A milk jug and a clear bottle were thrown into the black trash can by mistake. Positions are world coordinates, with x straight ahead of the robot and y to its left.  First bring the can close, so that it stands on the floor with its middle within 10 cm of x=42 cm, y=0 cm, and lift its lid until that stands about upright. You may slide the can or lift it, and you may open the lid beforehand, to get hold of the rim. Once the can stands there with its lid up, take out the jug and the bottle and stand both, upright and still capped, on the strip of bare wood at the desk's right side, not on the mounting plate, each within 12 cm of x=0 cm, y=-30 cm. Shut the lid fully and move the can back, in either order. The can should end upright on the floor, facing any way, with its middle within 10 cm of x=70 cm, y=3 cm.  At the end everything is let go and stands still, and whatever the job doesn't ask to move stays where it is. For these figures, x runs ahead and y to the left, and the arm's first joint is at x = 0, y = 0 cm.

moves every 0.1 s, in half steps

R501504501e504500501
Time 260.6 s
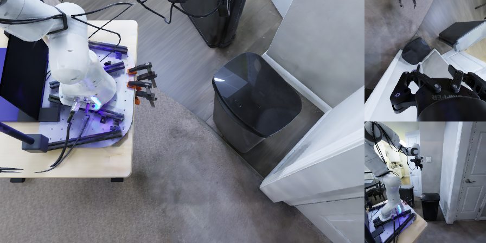C573 R537699406524596517505481598088e404626376

R507514501503498503500e513498504
R516530504509496505500e529494508
R528548505514494508500e549492513
R541568503522494509500e570492516
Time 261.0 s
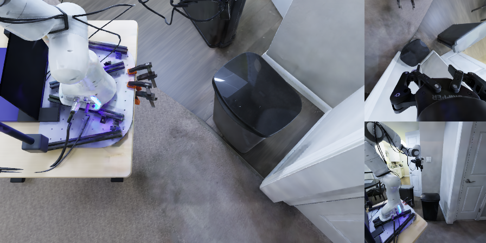C573 R538704406520596522505477597088e407625376

R554584501526494508500e590492516
R565600498531494507500e608494514
R573612492536496506500e625498507
R579624483540500504500e639506498
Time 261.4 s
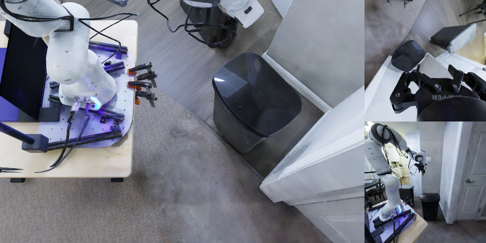C573 R545719405515592537505462592088e421625378

R585632473541504500500e648514485
R589640460542510499500e655526472
R590648448542516493500e659538460
R587656431541524492500e657550444
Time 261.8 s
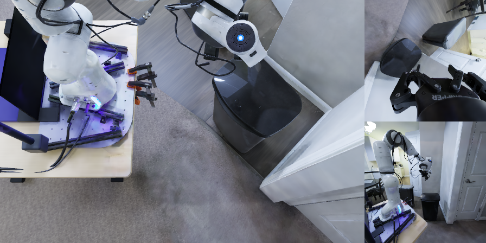C573 R555741399518581555511442581088e441628374

R579664418538530489500e651562427
R567670412535534486500e643574412
R555674409531540488500e630584403
R538676407525544488500e616592394
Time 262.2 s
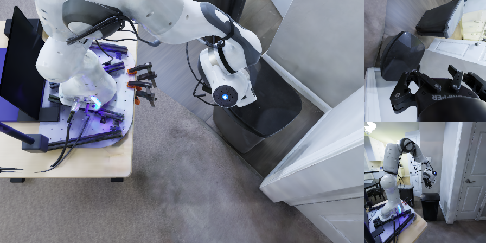C573 R561768385534569564523429566088e461637363

R524676407521546489500e600600391
R509672412515546492500e581604390
R495666421513546495500e566606392
R484656430508544500500e550604397
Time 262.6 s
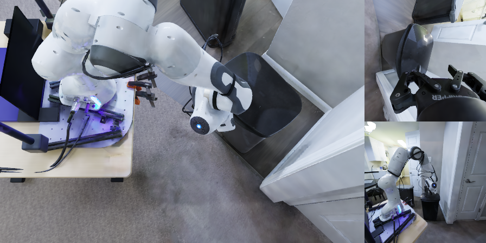C573 R559794371550563559536423552088e473651347

R477644443506542503500e537600403
R473626456503538503500e524594413
R473608467502534504500e516584425
R475588477502528504500e508570439
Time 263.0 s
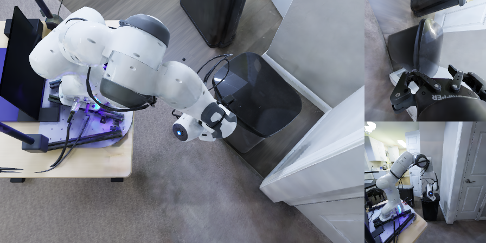C573 R552813365559563550547422542088e477664335

R481566482500520506500e504556452
R493544488499514504500e500538467
R504522490499508501500e501522482
R510508493
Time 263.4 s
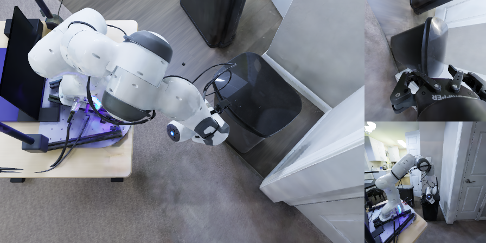C573 R549820363561564547551423538088e477670330

R511500494
R510498495
R507500496
R506500497
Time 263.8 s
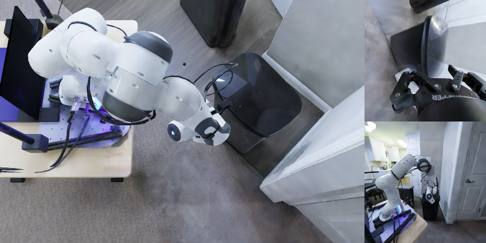C573 R550820363561564547552423538088e477670330

hold
hold
hold
hold
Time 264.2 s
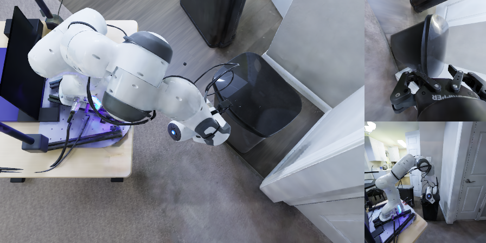C573 R550820363561564546552423538088e477670330

hold
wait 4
R510522507
R520546514
R530568520
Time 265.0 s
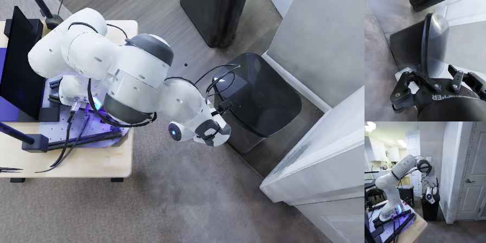C573 R552822363562564546551423538088e478673329

R536582526
R543586533
R548584534
R551576534
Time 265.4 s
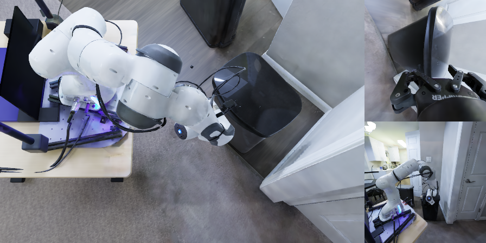C573 R558833368562563547551422536088e483684330

R552570532
R543546524
R536526517
R526472511492498506500
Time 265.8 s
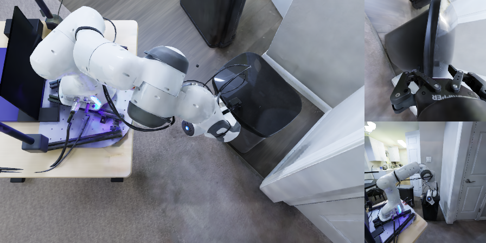C573 R564838373562563546551423537088e487690333

R520424508490498510500
R523378513486498515500
R523344519486498517500
R534324531486498517500
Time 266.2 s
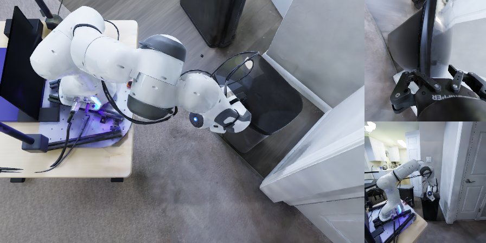C573 R568826374557570542556429542088e487681336

R524362528491498513500
R524366533491498513500
R528374540492498514500
R537372548491498516500
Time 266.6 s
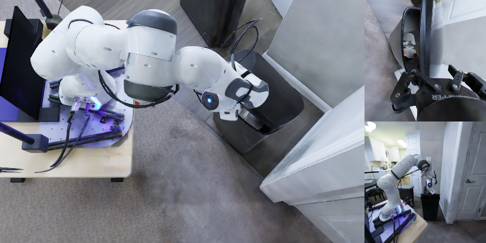C573 R574807378552577538561436546088e484668343

R531398540492498512500
R529416536495500509500
R522436532496500510500
R525438535495500511500
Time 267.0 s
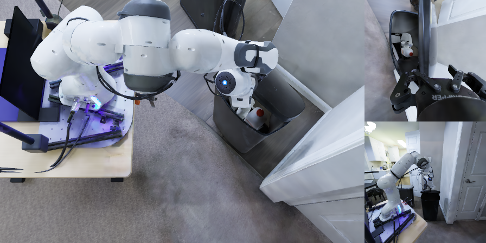C573 R581795383549580535564440548088e483662348

R521440536493500513500
R528428549492500514500
R536418555492500514500
R540416560493500516500
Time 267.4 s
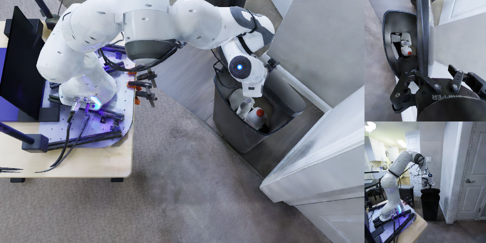C573 R589787389545584531566445551088e483656363

R543420559493500516500
R547432555495500517500
R550444552495500517500
R552454549494500519500
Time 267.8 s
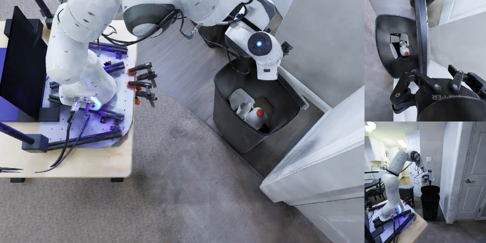C573 R597777398541587529568450553088e481653378

R555460549492502517500
R562466550492502517500
R565476553491502519500
R570484552491502519500
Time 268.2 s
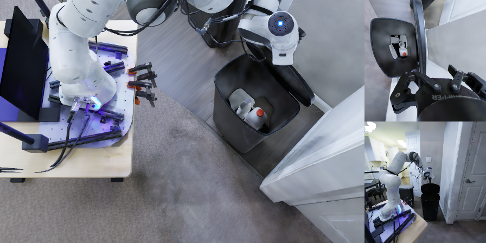C573 R607770406536589527571455554088e483656386

R574490550489502517500
R577494550488502516500
R579498550488502516500
R579498550489502514500
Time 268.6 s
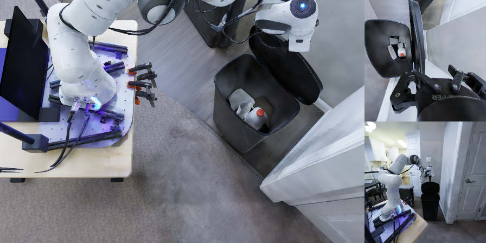C573 R617767415531592525573460556088e488664391

R581498548488502513500
R553480528488502513500
R526460505488504510500
R485464475489504509500
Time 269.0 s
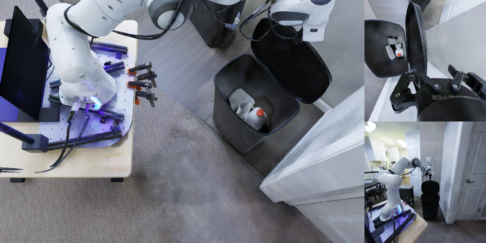C573 R626763420529593524573462557088e492672393

R449472452489504509500
R420492439489504512500
R399506432489502512500
R390516430489500512500
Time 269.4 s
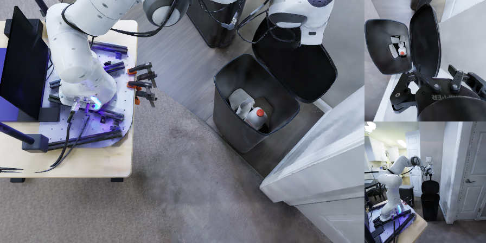C573 R621762414528594521575465556088e489667392

R383524432489500512500
R385532436491500513495
R388536438489500514495
R393544441489500514492
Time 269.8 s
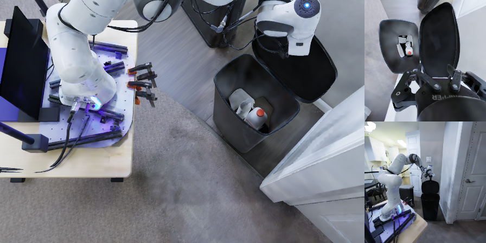C573 R610768405524595518576470557082e485660391

R399548444489500514500
R402550447489500514493
R406552448488500516500
R409550448488500516494
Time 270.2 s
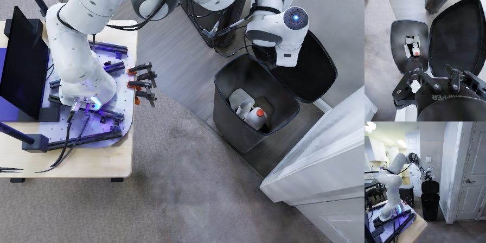C573 R601777399519597515578476558075e484658390

R412550448486498515500
R412550448486498515494
R413550446486498515500
R413550446486498515494
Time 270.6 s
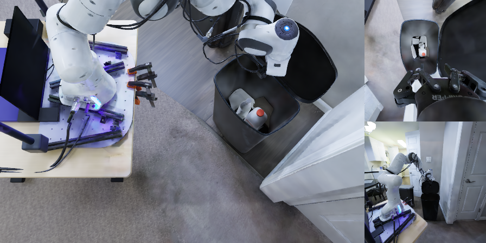C573 R590787391513599511579483558069e484658390

R416552446486498515500
R418554445485498513493
R420556445483498515500
R422558443483498515494
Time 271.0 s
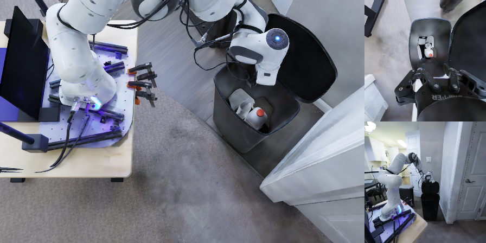C573 R581796385507599507580490559062e485659390

R423558444483498515500
R425558443483496515494
R425558443485496516500
R429562447486496515494
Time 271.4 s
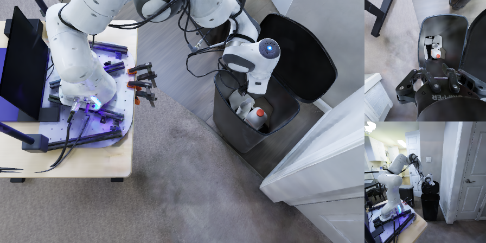C573 R572806378501600503581497559056e486662391

R433566448485498513500
R443566455488498510500
R452562463489498509500
R462554470492498509500
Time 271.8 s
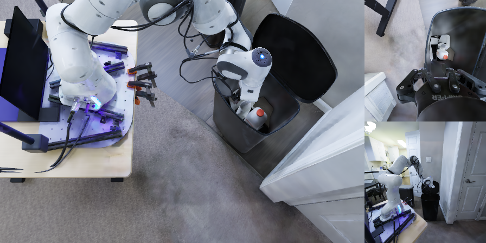C573 R565817373497600498580503559053e489667392

R472532477493498507500
R481526482495498506500
R488522486
R491520489
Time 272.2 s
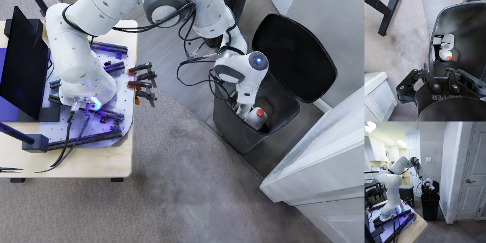C573 R562822371496600497580505560053e491670392

R494520492
R496520493
R494520495
R496520496
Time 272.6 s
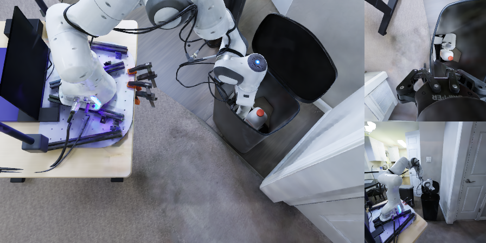C573 R562825371495600495580506560053e492672392

R494520497
R497514497
R497508497
R497502497
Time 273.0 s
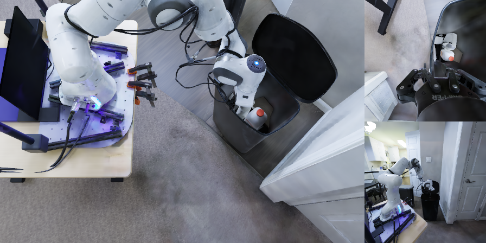C573 R562827370495600495580507560053e492674393

hold
R497498497
R496498499
R496498499
R496498499
R496498502
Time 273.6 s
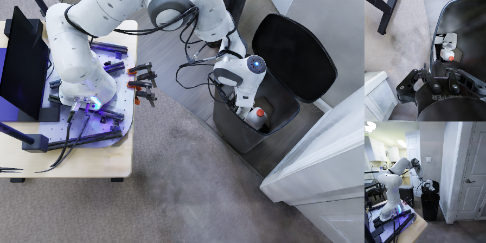C573 R562827370496600495580507560053e493674392

R496498502
R496498504
R497498503
hold
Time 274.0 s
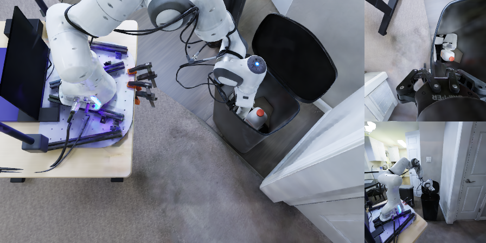C573 R562827370495600496580507560053e493674392

hold
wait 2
R499524499
R499550499
R499576499
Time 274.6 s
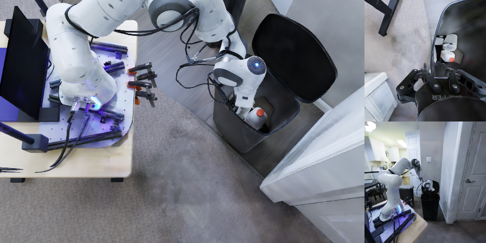C573 R561829371494600496580507560053e493676392

R503590497
R508574494
R512570493
R515562492497498494500
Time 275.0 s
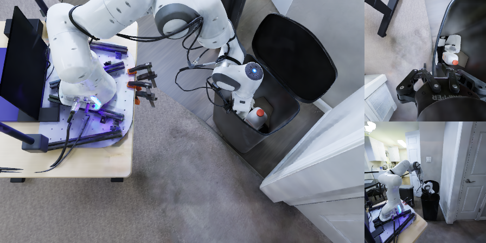C573 R559840371492600497580508560053e496683392

R515548495497498494500
R515540495497498494500
R513534495
R513526495
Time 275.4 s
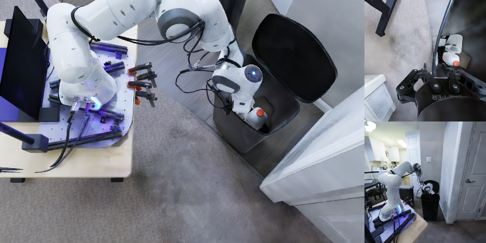C573 R560844371492600496579509560053e497688392

R511522494
R511516494498500496460
R510512495498500496460
R510510495498500496460
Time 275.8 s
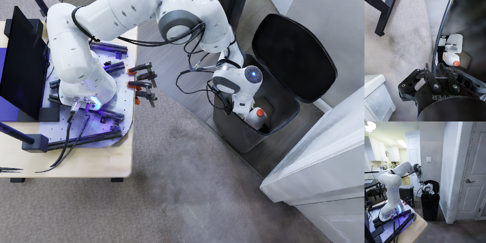C573 R560845371492600496579508560037e498689392

R507510496498500496460
R506510497498500496468
R503508497498500496477
R500504497499500499486
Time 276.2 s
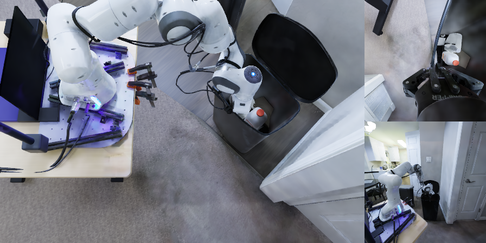C573 R561846371494600496579507560014e498690392

R498506496499500499486
R498506496499500499486
R498506496
R498506496
R498506496
R498506496
R496498496496500502490
R491490495494500503490
R489482495493500507490
R486476492492500509490
R484472493490500510490
R483468492489500512490
R481468491490502510490
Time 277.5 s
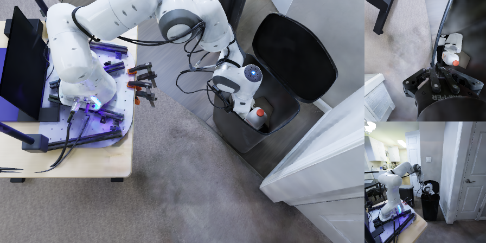C573 R561846371494600495579508561014e498690393

R481470488490502510490
R480472486492502509490
R481472485492502509490
R481472485492502509490
R481472485492502509490
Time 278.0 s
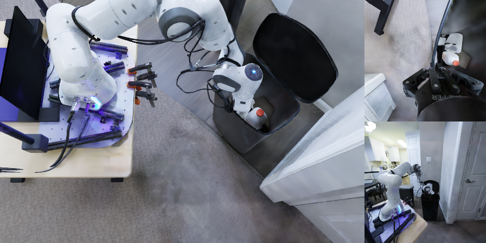C573 R561845371492600494579509561014e497690394

R483472486492500509490
R485474486495500506490
R490478490
R491482492
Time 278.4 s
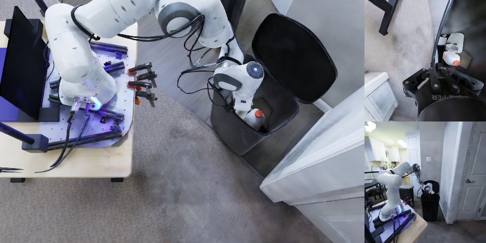C573 R560844370490599492579513560015e497689396

R493484493
R496486496
R499488501
R502492504
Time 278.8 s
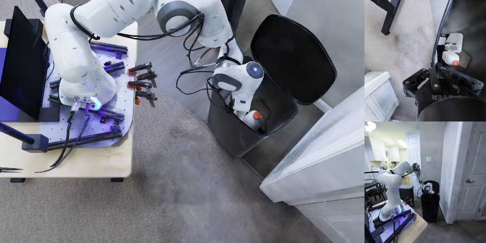C573 R558843369489599491579515560014e496687396

R504496507
R506500505
R506502505
R506502505
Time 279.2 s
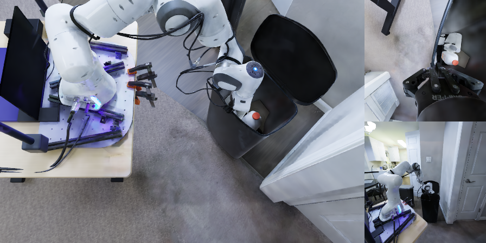C573 R558842369489599491579514560013e496687396

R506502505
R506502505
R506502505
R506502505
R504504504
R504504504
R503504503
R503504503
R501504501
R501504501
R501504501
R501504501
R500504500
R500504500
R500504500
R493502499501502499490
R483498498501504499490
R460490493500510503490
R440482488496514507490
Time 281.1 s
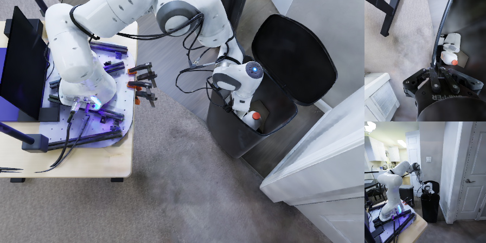C573 R558842370489599492580513558013e496686396

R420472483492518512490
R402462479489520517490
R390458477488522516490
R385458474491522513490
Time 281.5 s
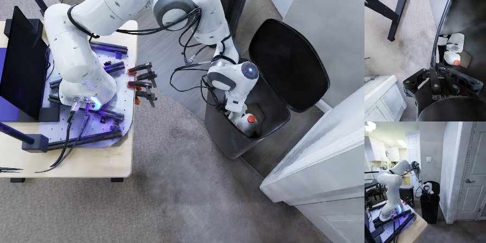C573 R548838367484598491584518552009e494681397

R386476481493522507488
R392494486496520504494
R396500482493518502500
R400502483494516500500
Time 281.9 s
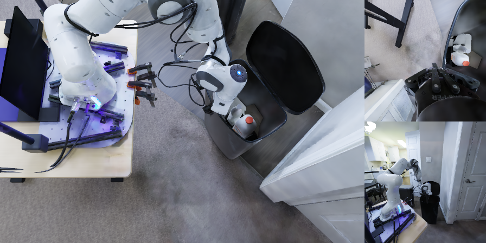C573 R535836364480598492587521544000e492675397

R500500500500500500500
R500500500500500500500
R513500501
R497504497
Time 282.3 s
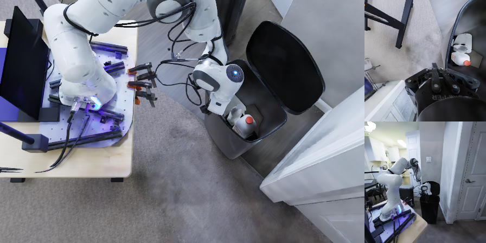C573 R532835364481598493588520542000e491674397

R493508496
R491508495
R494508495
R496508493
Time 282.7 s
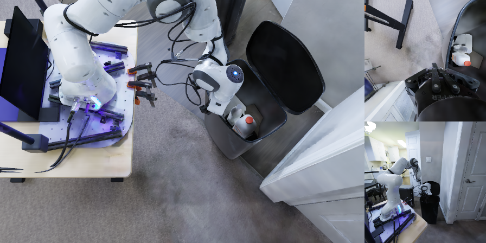C573 R532835365480598493589521542000e491674397

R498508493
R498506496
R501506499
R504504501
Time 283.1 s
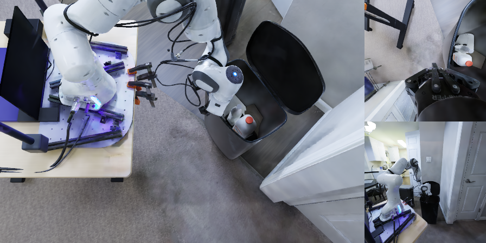C573 R531836364479598493588522542000e491674398

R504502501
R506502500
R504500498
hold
